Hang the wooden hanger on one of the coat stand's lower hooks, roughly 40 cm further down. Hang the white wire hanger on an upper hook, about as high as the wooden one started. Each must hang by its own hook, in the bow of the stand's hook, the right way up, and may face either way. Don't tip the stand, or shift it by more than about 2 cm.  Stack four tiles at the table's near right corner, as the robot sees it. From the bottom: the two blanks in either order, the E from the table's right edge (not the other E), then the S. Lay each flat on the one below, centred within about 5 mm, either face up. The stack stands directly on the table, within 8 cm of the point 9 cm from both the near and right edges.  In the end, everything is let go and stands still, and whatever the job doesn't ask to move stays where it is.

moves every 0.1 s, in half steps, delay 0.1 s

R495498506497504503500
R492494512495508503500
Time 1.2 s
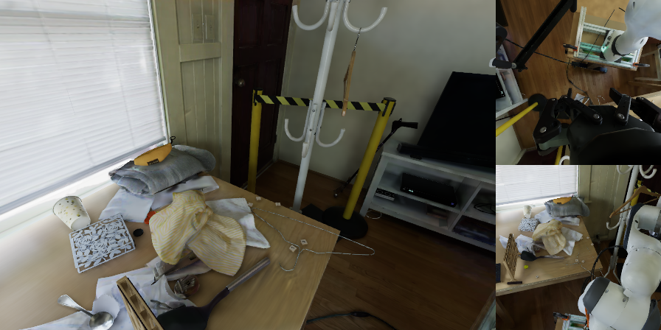C532 R666556385515597483429498429088e679493280

R484488521490516508500
R478482531485524511500
R468472544478532515500
R462466554471540517500
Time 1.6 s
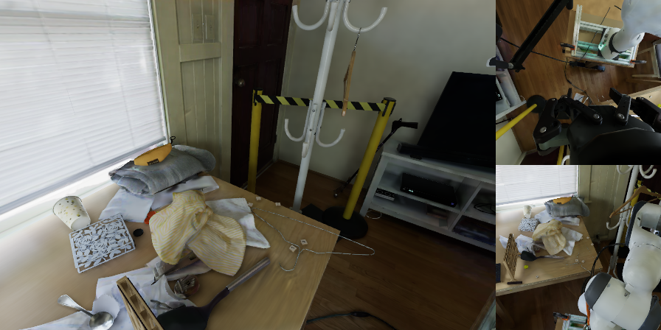C532 R664556387510597479426494433088e678491285

R455462565467544519500
R454460572464546519500
R454458575464546519494
R456456576464546519494
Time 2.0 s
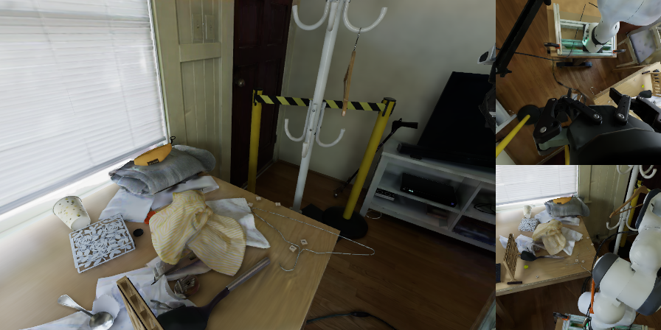C532 R658553394495594466416477451088e672488300

R456456576464546519494
R456454576466546517500
R456454576466546517500
R457454574466546517500
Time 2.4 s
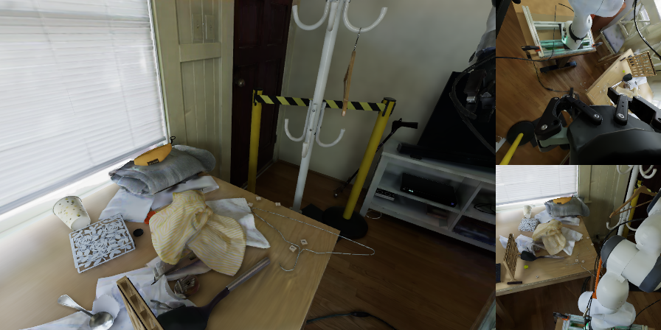C532 R652548403476586455411462476082e665488318

R459454576467546519500
R460456577467544519500
R462456576466544517495
R460456574467544516495
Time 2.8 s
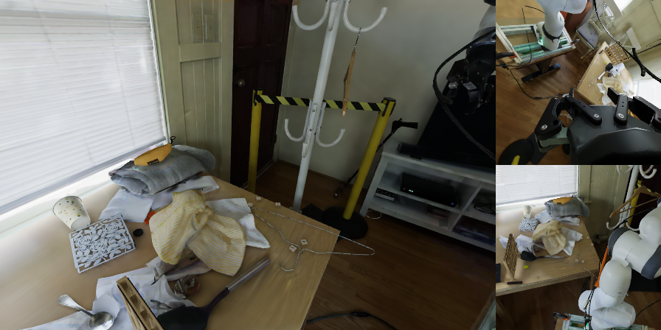C532 R645543413455574450413450503081e661491333

R461458573467542516495
R461458573467542516500
R463458571466542517500
R463458569466542517500
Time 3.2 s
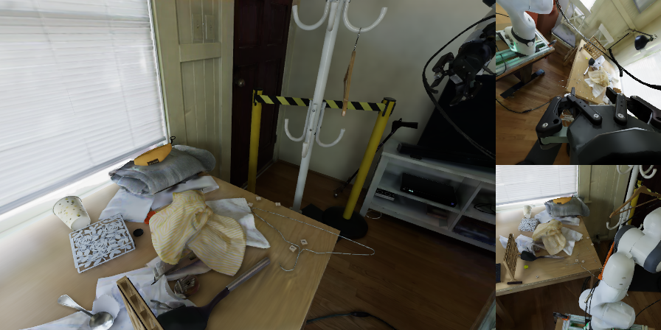C532 R638539423437561452423444530076e660496343

R464458567466542517500
R464456564467542519500
R464456564467542519495
R464458567467542519495
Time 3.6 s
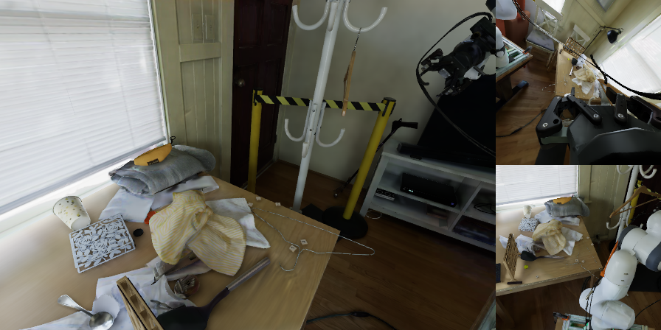C532 R632534432422547459438444554075e661499349

R461460570467544519495
R460462569466546520500
R458462567467546522500
R457462563466546523500
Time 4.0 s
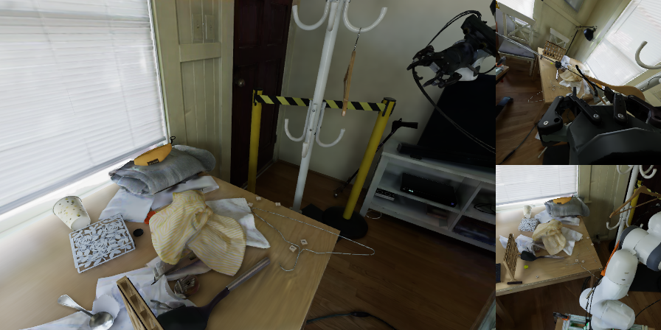C532 R626529443411534471456448573069e661500350

R454460561466546523500
R451456555464546525500
R450452552466546526500
R450450549466546526500
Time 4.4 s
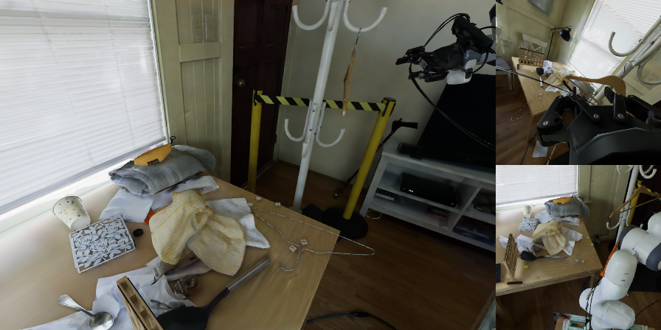C532 R621526454403522488479457588069e661498348

R454450548466546526495
R454450548465546527495
R457454545466546526494
R462458539467542524500
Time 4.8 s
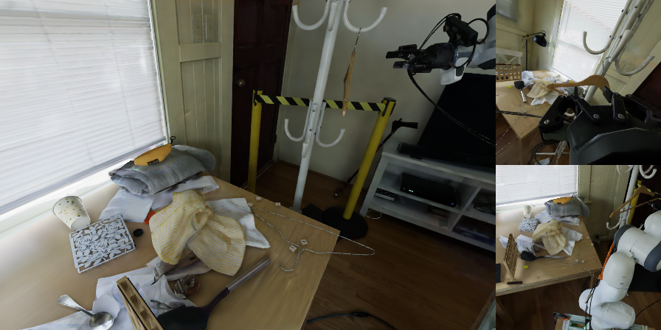C532 R614520464401512508504469595064e659495343

R470464527473534521500
R477468520477528520500
R482474517480524517500
R485476514482520517500
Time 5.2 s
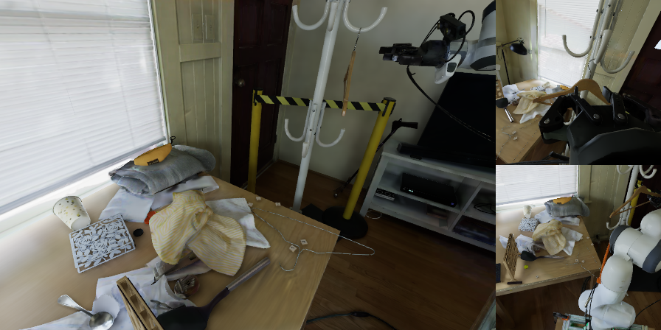C532 R609517471403506523521480596062e658493338

R488478511485518514500
R490480508486514512500
R489482506486514512500
R489480506486514512500
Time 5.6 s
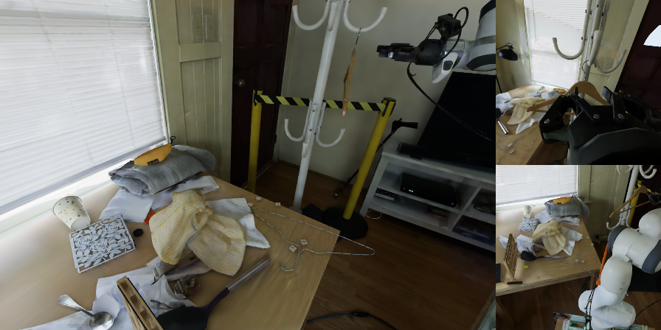C532 R608515474405503530529486595062e658492336

R488480508488514511500
R490482505491512510500
R493484499492508509500
R497488495493506507500
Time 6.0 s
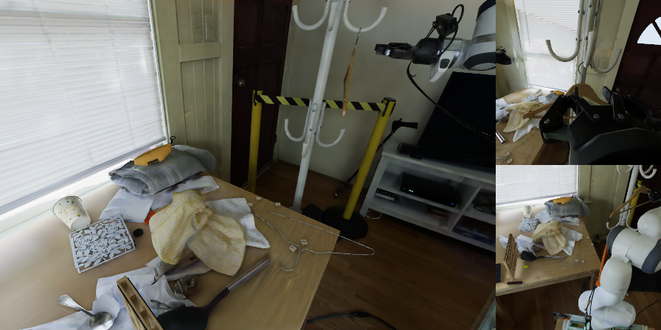C532 R606514476406502535534490593062e658492335

R500488494493504507500
R500488494496504507500
R498488493496504507500
R498490493496502504500
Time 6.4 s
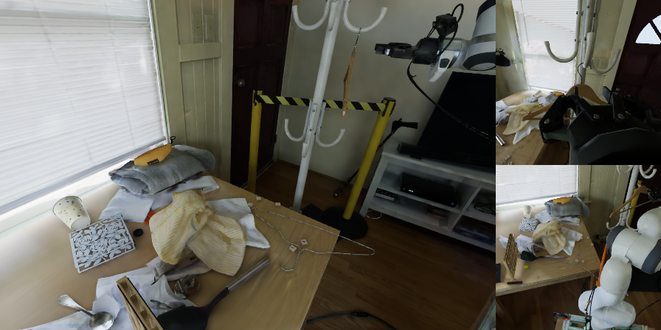C532 R606514476407501536536492593062e658491334

R498492493
R500496497
hold
hold
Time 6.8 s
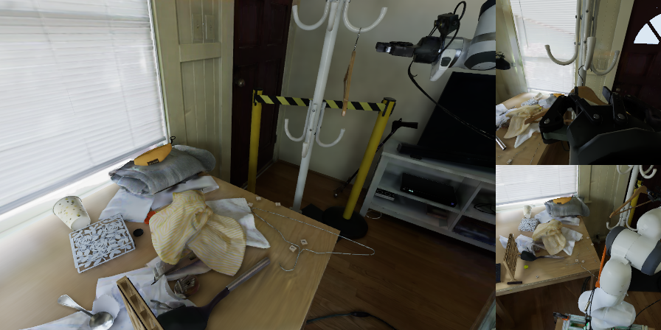C532 R606512475407500536536494593062e658491333

hold
hold
hold
hold
R480500504500500500486
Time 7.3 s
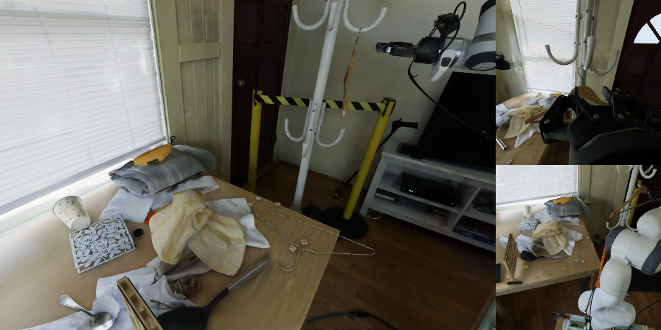C532 R606512475407500536536494593062e658491333

R459500506500500500486
R441500509500500500475
R437500510500500500485
R444498511503500500486
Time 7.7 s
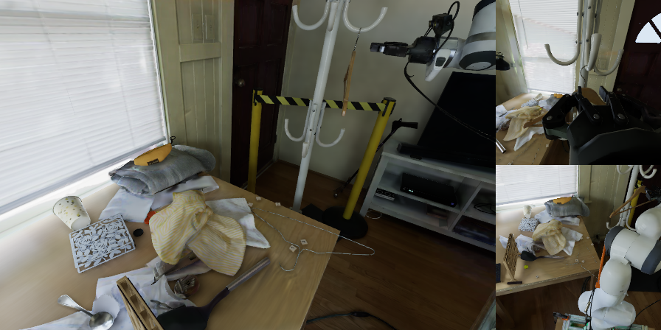C532 R600513475407500536536495593043e657491333

R457498515
R475498515
R481498518
R484500521
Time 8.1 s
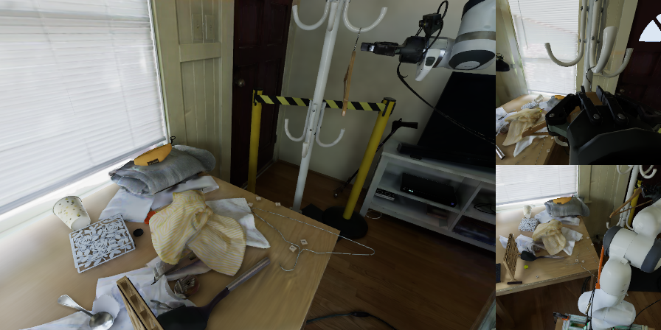C532 R594513474407500536536496593034e656491333

R480500522
R479502524
R479502524
R479502524
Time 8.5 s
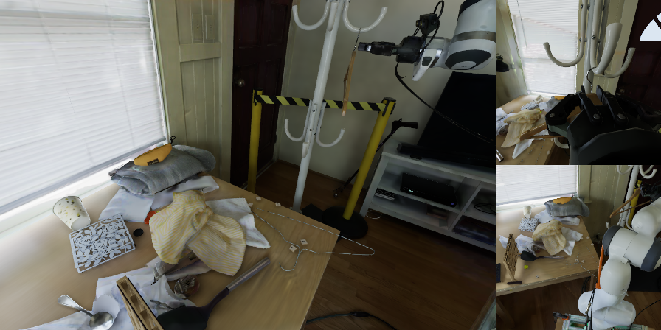C532 R591513475407500536536496593034e655491333

R483500522
R487500521
R492498517
R495498517
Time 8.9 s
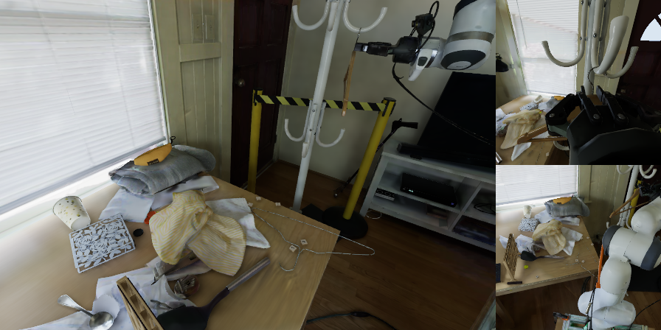C532 R589513476407500536536496593034e654492334

R498498517
R498498517
R498500514
R499502510
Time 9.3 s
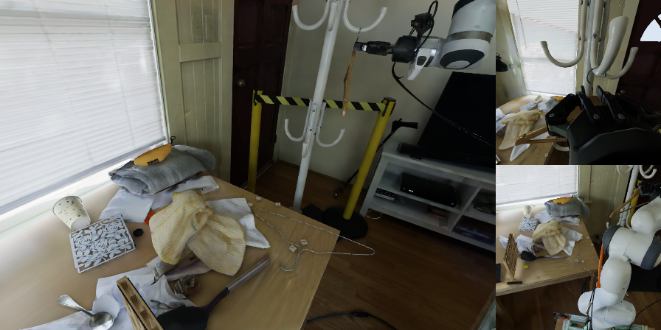C532 R589513477407500536536495593034e654492335

R502502507
hold
R503498500
R504498498
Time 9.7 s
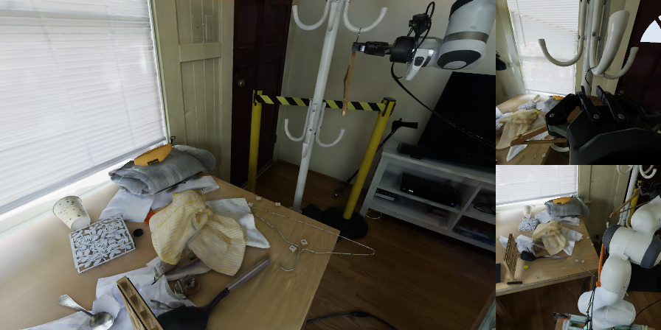C532 R588513478407500536536494593034e653493336

R503498497
R503500497
R501500496
R501500496
R501500496
R501500496
R501500496
R500500494
R500500494
R500500494
R500500494
R500500494
R500500494
R500500494
R501500496
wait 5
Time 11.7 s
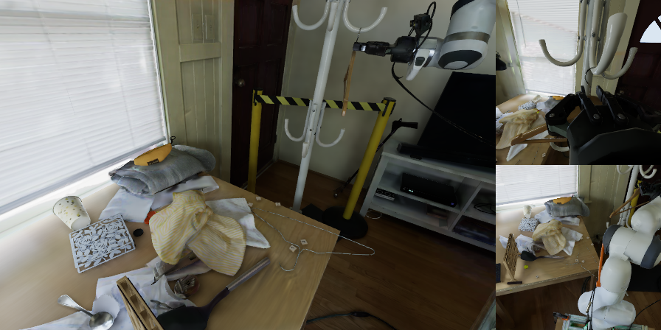C532 R589513478407500536536494593034e654492336

hold
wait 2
R499500501499500499467
R499500501499500499467
R499500501499500499469
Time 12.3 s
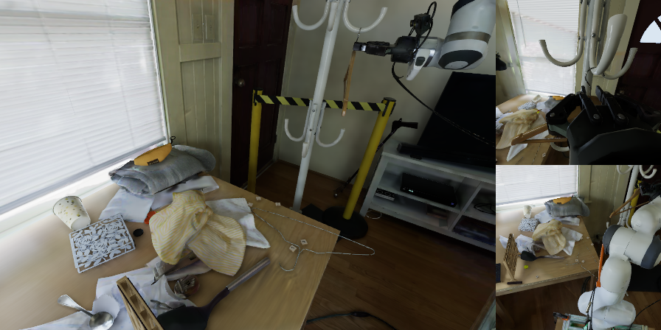C532 R589513478407500536536494593026e654492336

R499500501499500499480
R499500501499500499490
hold
hold
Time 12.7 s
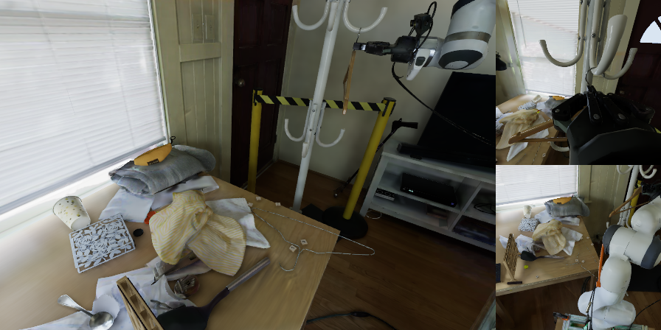C532 R589513478407500536536494593004e654492336

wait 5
R500486500
R499472499
R495462490
R493458483
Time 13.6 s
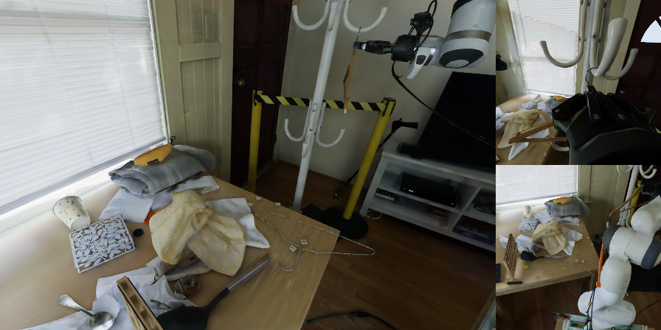C532 R588511477407500536536494593004e654492335

R487464467
R481474453
R489492431
R498508412
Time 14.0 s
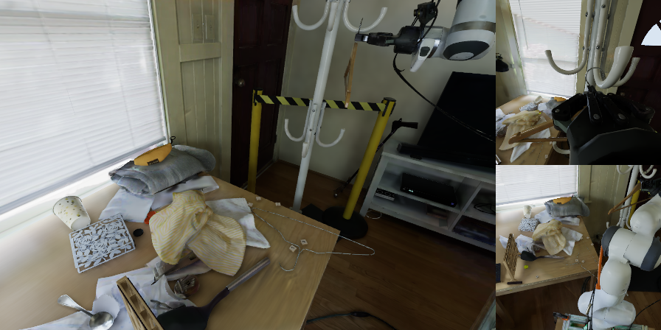C532 R587506474407500536536493593004e655491332

R532520416
R561528426
R583530438
R574526454
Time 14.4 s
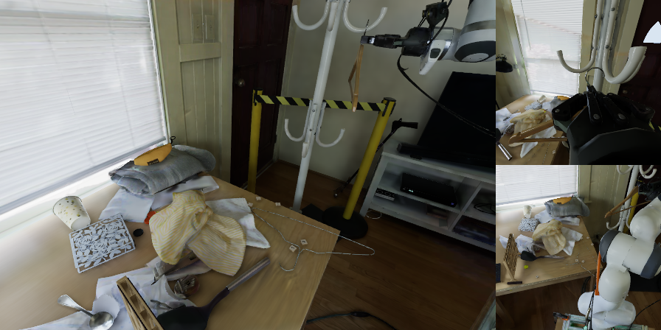C532 R590508465407502536536496593004e659488324

R571534469506492503496
R566544484506484503496
R569558498506478503496
R556552507504482501496
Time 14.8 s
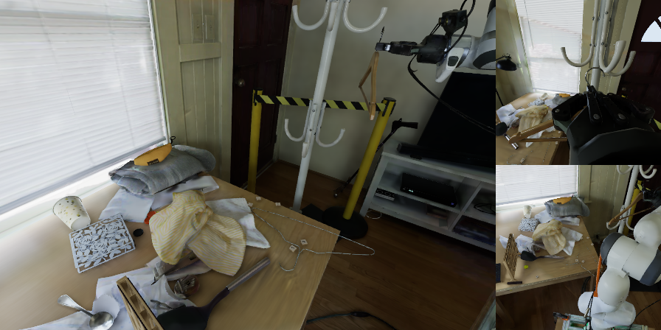C532 R601512461406501534534496594004e662488321

R547558526506480500496
R535560542506476500496
R534564555507470498496
R528558555507474498496
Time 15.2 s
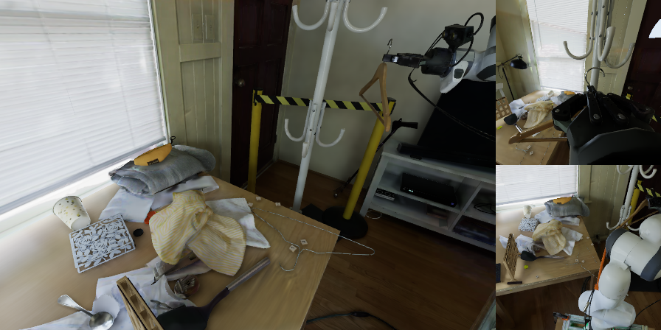C532 R609520462403500525525497597004e661490330

R530564559507474498496
R529566561508474500496
R532568563510470501496
R527554557510476501496
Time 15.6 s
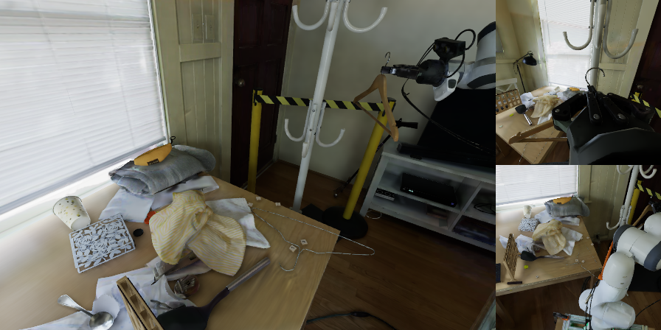C532 R614530467401501513513498599004e659497346

R524560554509478502496
R520566550510478504496
R519572547509478505496
R516558542510480507496
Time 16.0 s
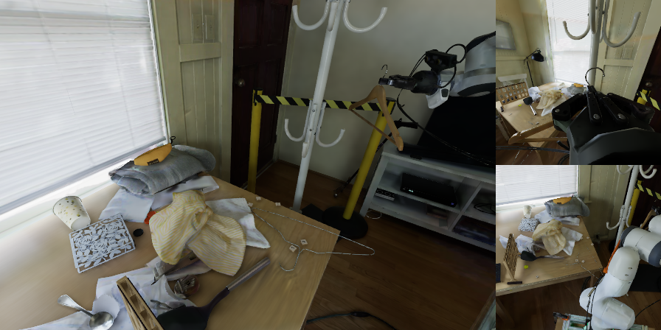C532 R619541473400503503503498600004e659507360

R513564536510484507496
R509570529510486507496
R506578527510486507496
R503562521510488507497
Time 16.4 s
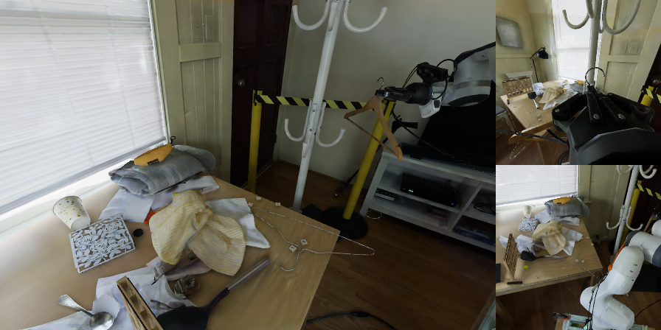C532 R621553477400503496496499600004e661517370

R501566517510490507497
R498570511510492507496
R498578509510494507496
R496562504510496507496
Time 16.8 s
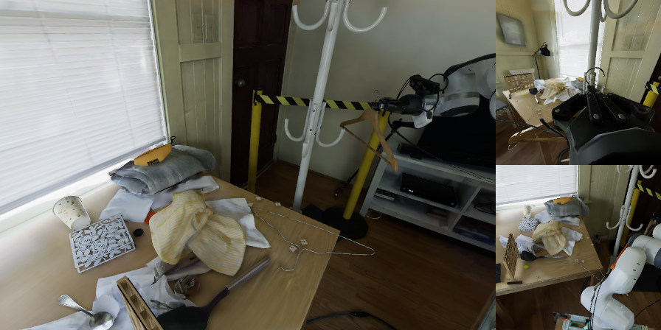C532 R621565479400503493493498600004e662525375

R497568503510496507497
R497572503509496505496
R497582503509496505496
R497568503509496505496
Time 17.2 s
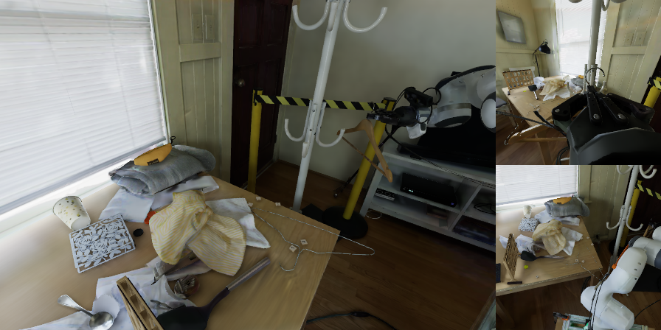C532 R621576479400502493493498600004e662530378

R497574503509496505496
R497578503509498505496
R496586504510498504496
R496572504510498504497
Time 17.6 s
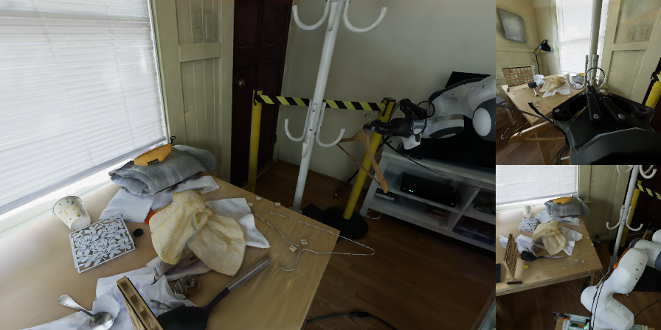C532 R621588479400501492492498600004e663536381

R496578507509498502497
R495582509509498502497
R495592509510498501497
R496576507510498501496
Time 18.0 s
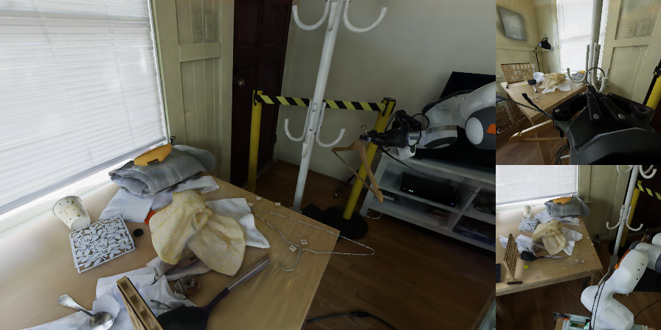C532 R620599478400500492492498600004e663542383

R482576505510498501497
R468576503510498501496
R453580501510500501497
R459564501510500501497
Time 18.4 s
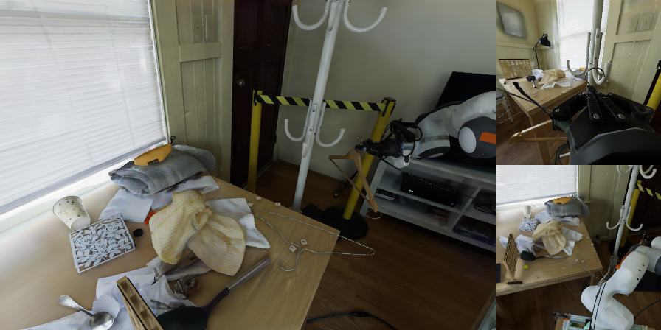C532 R618611478400500492492498600004e663549385

R443548497508498500497
R430530494508498500497
R422520494508500500497
R423516493508500500497
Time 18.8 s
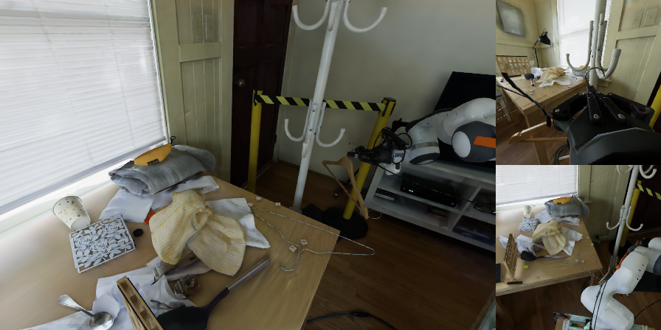C532 R611618477400500491491498600004e661552386

R444512493507502501497
R457506494507504501497
R466500496507504501497
R470496497506506503497
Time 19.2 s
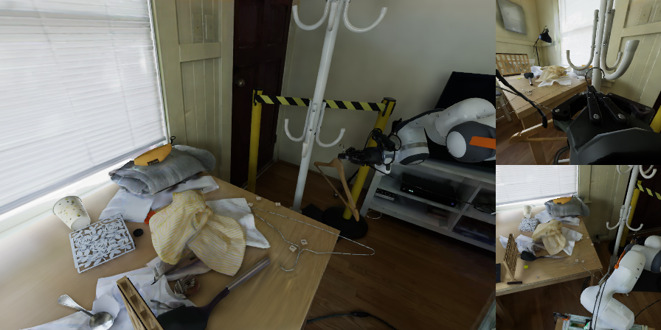C532 R602620476401501489489497599004e657552386

R469494496506506503497
R470494497506506503496
R471494496506506503497
R473492497506506503497
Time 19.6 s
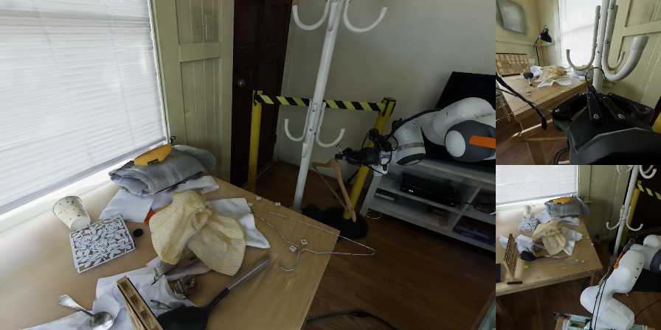C532 R598620475401501489489497599004e655552386

R473492497507506504497
R477492498507506504497
R482492500506508503497
R487494502506508503497
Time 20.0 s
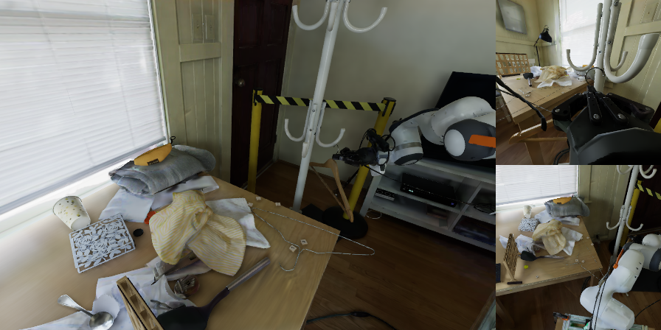C532 R595620475401501488488497599004e654551385

R490492502506508503497
R493492502507508504497
R493492502507506504497
R493494502506506503497
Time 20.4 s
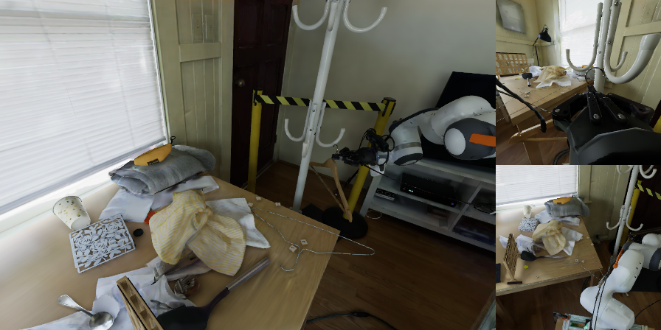C532 R595620475401501490490496599004e654550385

R494496500
hold
hold
hold
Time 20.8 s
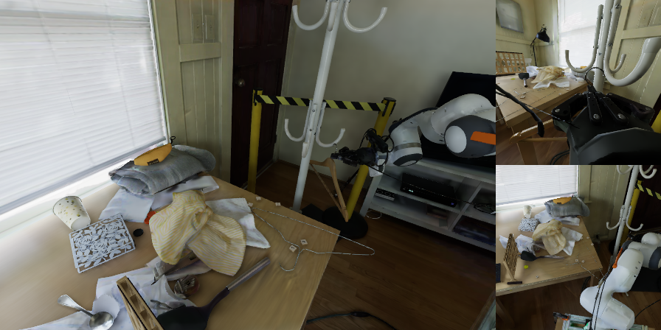C532 R594619475400500492492494599004e653549385

R504502501
R501502501
hold
hold
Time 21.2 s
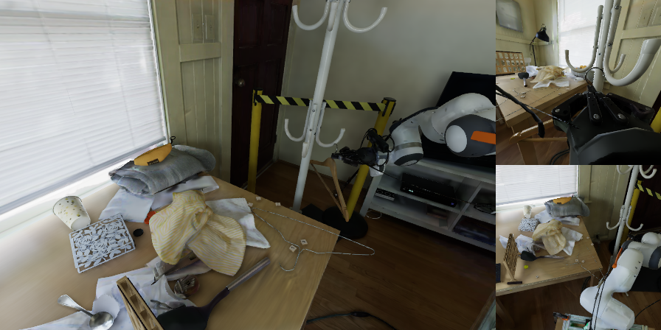C532 R594619475400500492492494600004e653548385

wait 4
R494498519503500500497
R485496538506502500497
R480496552506502500497
R478502558506502500497
R480514555
R486522552
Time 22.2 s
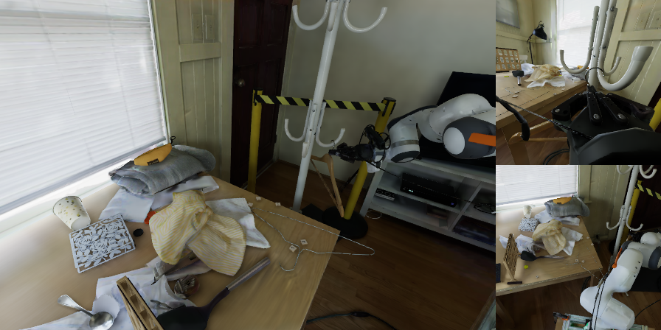C532 R592617480400501494494489599004e652550385

R491522540
R496524531495498503497
R501524528496498504497
R504522525496498504497
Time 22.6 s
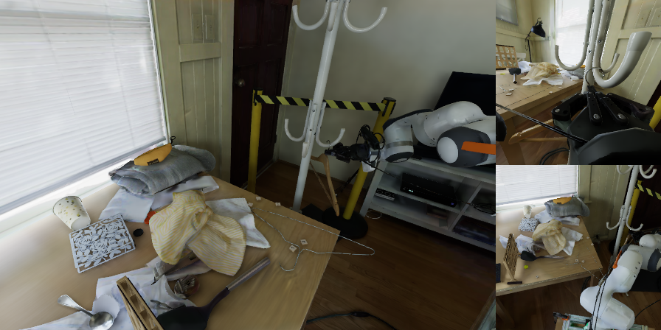C532 R589620484400502494494489599004e652557386

R506516524
R505516518
R504514517
R505516515
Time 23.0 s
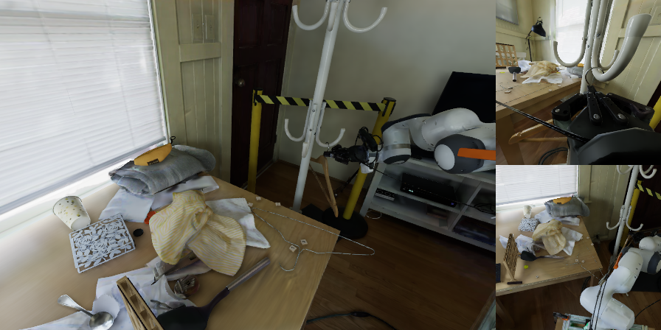C532 R589623486400502494493489599004e653562387

R505514515
R506510514495500503497
R505506512
R505504510
